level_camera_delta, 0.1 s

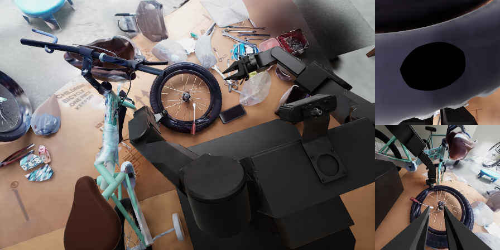R 177 756 486, -93 29 -25, -30 -17 94, 27. L -196 1062 343, 6 100 6, 51 2 -86, 6. Camera 1075, 0 95 31, 100 0 0

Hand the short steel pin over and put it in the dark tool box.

R500500500500500500499 L501499502501499500494
